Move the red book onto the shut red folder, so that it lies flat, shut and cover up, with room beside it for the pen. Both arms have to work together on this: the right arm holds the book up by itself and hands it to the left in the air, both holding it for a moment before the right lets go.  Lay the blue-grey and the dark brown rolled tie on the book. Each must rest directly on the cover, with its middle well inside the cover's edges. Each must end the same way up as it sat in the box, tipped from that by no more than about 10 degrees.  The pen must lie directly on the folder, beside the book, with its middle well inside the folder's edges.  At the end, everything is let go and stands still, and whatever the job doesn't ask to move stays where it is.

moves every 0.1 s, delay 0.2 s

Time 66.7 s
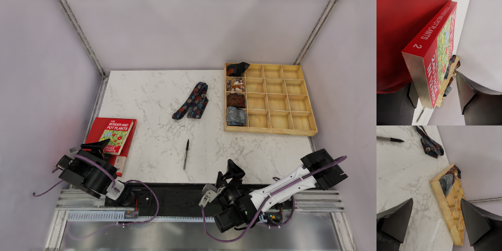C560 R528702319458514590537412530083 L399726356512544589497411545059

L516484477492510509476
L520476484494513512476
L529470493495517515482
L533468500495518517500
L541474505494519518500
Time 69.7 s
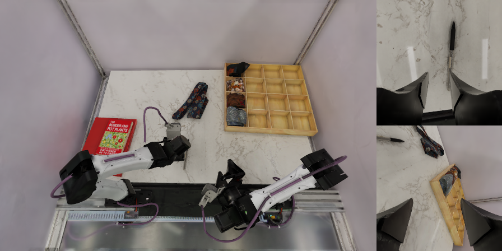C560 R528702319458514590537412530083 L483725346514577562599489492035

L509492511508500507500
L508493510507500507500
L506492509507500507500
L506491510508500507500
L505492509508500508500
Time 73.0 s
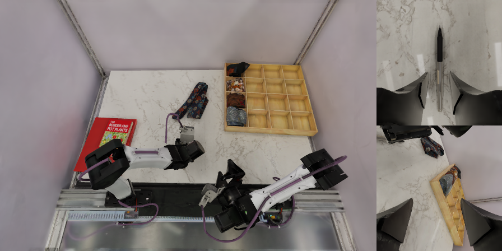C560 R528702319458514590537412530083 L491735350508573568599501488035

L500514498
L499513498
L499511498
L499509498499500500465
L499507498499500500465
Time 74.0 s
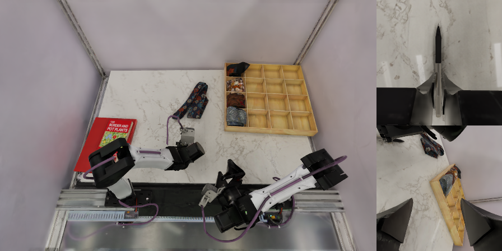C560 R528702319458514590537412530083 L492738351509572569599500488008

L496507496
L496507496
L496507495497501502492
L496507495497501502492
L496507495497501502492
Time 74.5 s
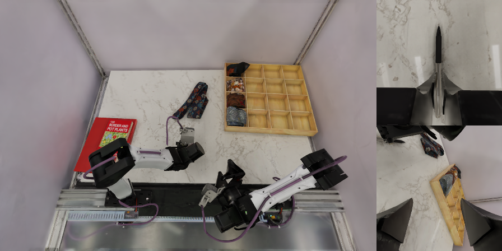C560 R528702319458514590537412530083 L493738351510571570599498488008

L496507495497501502492
L496507495497501502492
L496507495497501502492
L496507495497501502492
L496507495497501502492
L496507495497501502492
L496507495497501502492
L495496495497501502492
L494485495497501502492
L488475496497501502492
L484465498497501502492
L480458502
L476455508
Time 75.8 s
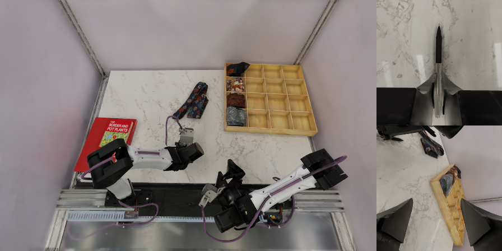C560 R528702319458514590537412531083 L490737350508573568599501487008

L470459510501501499492
L465465510
L460475508500503502492
L456484506499504503492
L455488506499505503492
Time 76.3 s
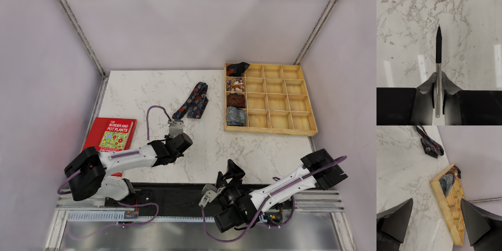C560 R528702319458514590537412531083 L479725353507572569599500490008

L457487506499505502492
L459486507500506501492
L461485508501506500492
L461487507500507501492
L462487507500508501492
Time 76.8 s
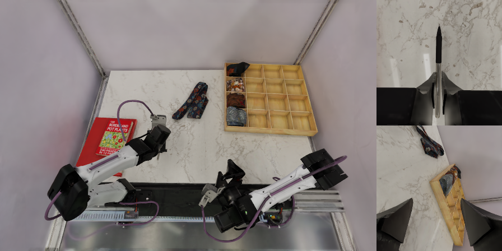C560 R528702319458514590537412531083 L459722358504573568600503492008

L463487507500508501492
L463488507501509500492
L463490506501509500492
L464491506502509500492
L466491507502510500492
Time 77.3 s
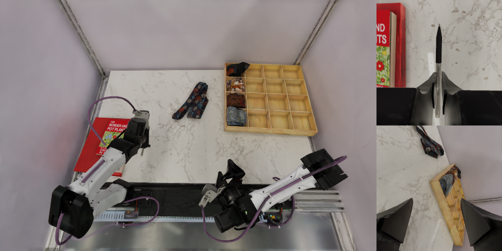C560 R528702319458514590537412531083 L442720362501574567600504493008

L467491508503511500492
L466490509504511500492
L466489511504511500492
L466487514505511500492
L466483518507511500492
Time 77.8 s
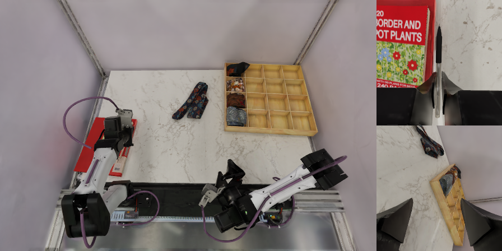C560 R528702319458514590537412531083 L424722363500577564600505494008

L464477523509510501492
L463475524511510502492
L461475525511510502492
L459475525511510502492
L458477526511509503492
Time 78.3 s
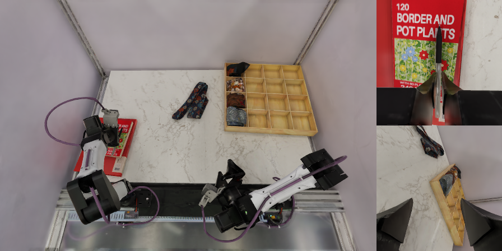C560 R528702319458514590537412531083 L408724364502579561600503492008

L458479526511509503492
L459484525510509504492
L458487526510508504492
L458490526510507504492
L459492526511507504492
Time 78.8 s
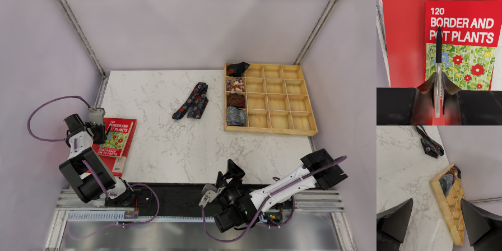C560 R528702319458514590537412531083 L391726368504579561599503490008

L463495525511507505492
L469497523511506505492
L478492521511506505492
L484491520511505504492
L486491519510505504492
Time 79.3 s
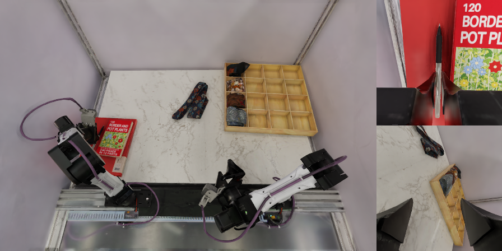C560 R528702319458514590537412531083 L379733371505579561599503487008

L488494517509504503492
L490495514508503503492
L492496511506503502492
L495498509505502501492
L496500507504502501492
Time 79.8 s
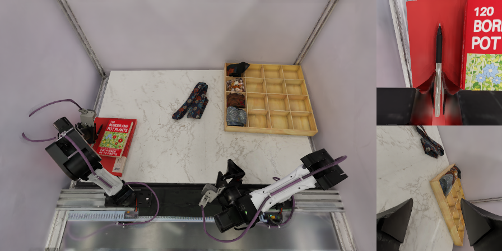C560 R528702319458514590537412531083 L376735374505576565599506485009

L497502505504502500492
L499504503503502500492
L500505502503502499492
L502505501
L503505500
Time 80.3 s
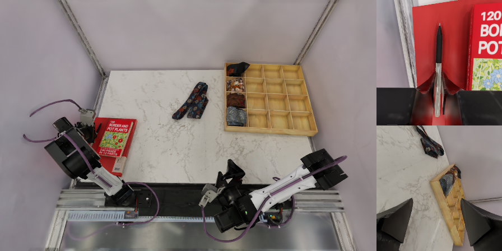C560 R528702319458514590537412531083 L374736376503573568598509485008

L504505498500502497492
L505505498500502497492
L505505498500502497492
L505505498499501497492
L505505497499501497492
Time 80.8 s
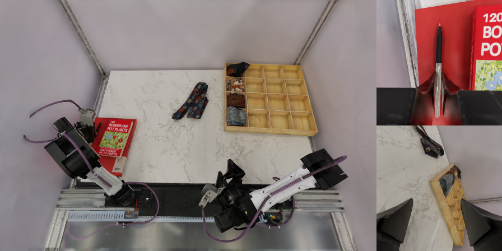C560 R528702319458514590537412531083 L373736377503572569598510485008

L505505497499501497492
L505505497499501497492
L505505497499501497492
L505505497
L505505497
L505505497
L508505497
L511505498
L511505497499501498517
L510505496498501497517
L509505496498500497515
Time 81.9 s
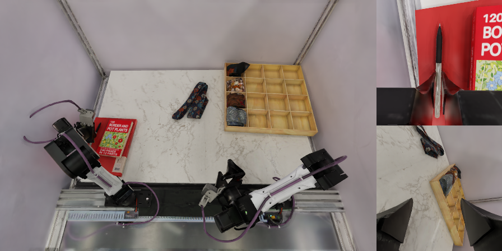C560 R528702319458514590537412531083 L373736377503572570598510485009

L510504496497500496500
L510504496497500496500
L510504496497500496500
L510504496497500496500
L510492496497501496500
L508479496498501496500
L511467497498503496500
L510456500500504497500
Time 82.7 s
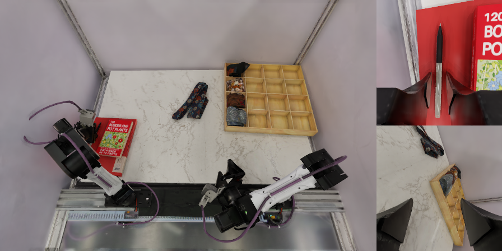C560 R528702319458514590537412531083 L374736376503572570598511485024

L519442508505509499540
L528430516510514501540
L535431521513516502540
L543441522513517500523
L540451521513516500518
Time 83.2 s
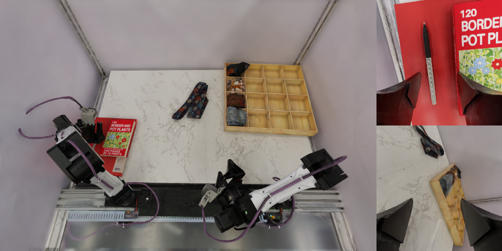C560 R528702319458514590537412531083 L384728372514577562598499479064

L538458520513514500508
L538459521514514500500
L539460522515513500500
L542464520514513499500
L543469519513512498500
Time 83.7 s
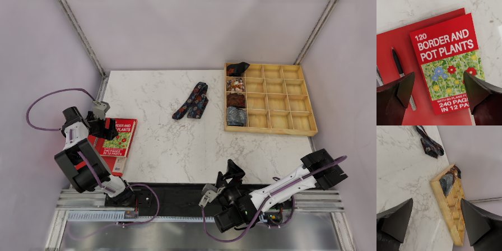C560 R528702319458514590537412531083 L402720374530574561592495461084

L544471518513512498500
L543471519514511497500
L543470520515511497500
L542468523516511497500
L543467525517511497500
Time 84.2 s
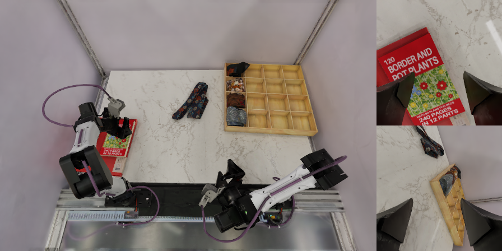C560 R528702319458514590537412531083 L420717375543571555585490448084

L543468526517511497500
L543469526517511496500
L544469526518511495500
L545470526518511495500
L546471526518510494500
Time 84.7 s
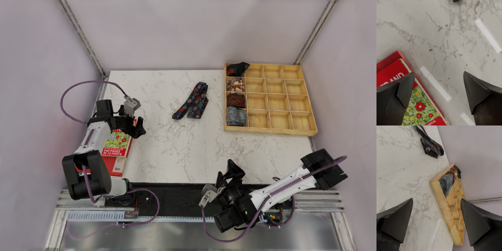C560 R528702319458514590537412531083 L438716375554568549576487436084

L547470527518511494500
L547471528517510493500
L547472529517510493500
L548473529516510492500
L548472529517511492500
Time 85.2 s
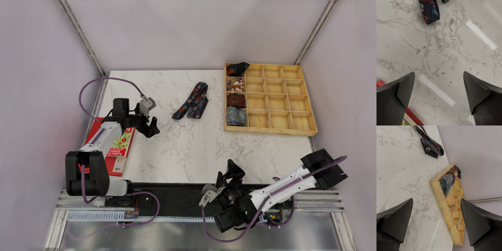C560 R528702319458514590537412531083 L456716376564564543565486426084

L549470530518511492500
L550467531518511491500
L551463533519511490500
L552459536520511489500
L553458536520511489500
